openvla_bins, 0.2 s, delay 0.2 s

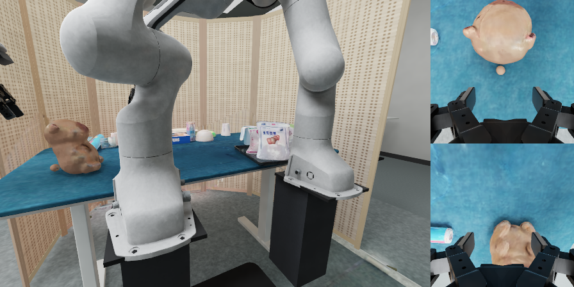R -339 -128 770, -32 95 1, 49 18 -85, 70. L -601 -88 577, 35 84 42, 52 19 -83, 70. Camera 251, 1 -98 -22

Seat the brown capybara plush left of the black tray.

125 129 123 128 127 130 211 128 128 128 128 128 128 210
